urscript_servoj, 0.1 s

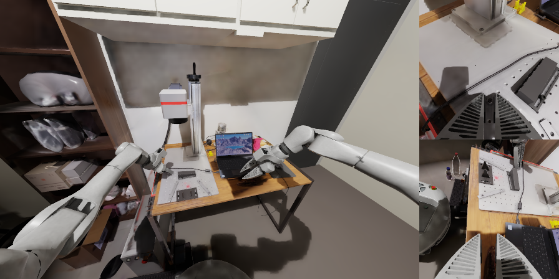R joints -12 -70 -42 -109 13 -10 66, 523 -162 161, 19 55 -82, 93 17 33, 27. L joints 22 37 17 -83 0 60 -49, 665 303 40, 48 -28 -83, -53 -85 -2, 17. Base. Camera 43 24 656, 87 1 -50, 1 -100 0
servoj([-0.2069, -1.2266, -0.7265, -1.8953, 0.2319, -0.1772, 1.1559]) # right
rq_move(197) # right
servoj([0.3770, 0.6512, 0.2967, -1.4439, -0.0084, 1.0405, -0.8580]) # left
rq_move(219) # left
set_base([0.000, 0.000, 0.0000])

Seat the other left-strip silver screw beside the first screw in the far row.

servoj([0.3739, 0.6546, 0.2970, -1.4582, -0.0084, 1.0559, -0.8636]) # left
rq_move(215) # left
